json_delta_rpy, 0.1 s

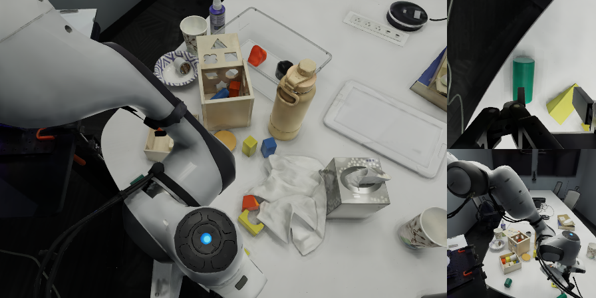R 528 -420 80, 2 0 -100, 2 100 0, 55. Camera 538 -476 745, 2 45 -89, 100 -5 0

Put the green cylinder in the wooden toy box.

{"arm": {"position": {"x": -0.4, "y": -3.4, "z": -2.3}, "rotation": {"roll": -0.1, "pitch": 0.0, "yaw": -0.4}}}
